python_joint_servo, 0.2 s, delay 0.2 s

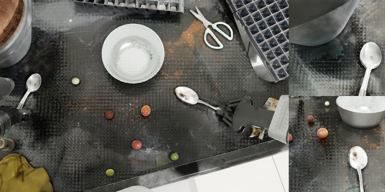R joints -17 107 -68 -65 -94 -81 70, 226 -275 15, 46 61 -64, 80 -60 0, 10. L joints -107 -104 67 -100 34 34 -33, 350 215 22, 34 -3 -94, -38 -92 -11, 26. Camera 144 -33 873, 19 -7 -98, -25 -97 2
right.servo_j([-0.301, 1.872, -1.193, -1.141, -1.649, -1.419, 1.223])
right.gripper.move(0.010)
left.servo_j([-1.861, -1.818, 1.164, -1.745, 0.591, 0.590, -0.575])
left.gripper.move(0.026)

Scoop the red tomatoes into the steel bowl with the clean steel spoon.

right.gripper.move(0.000)
left.servo_j([-1.840, -1.816, 1.158, -1.723, 0.595, 0.586, -0.579])
left.gripper.move(0.028)
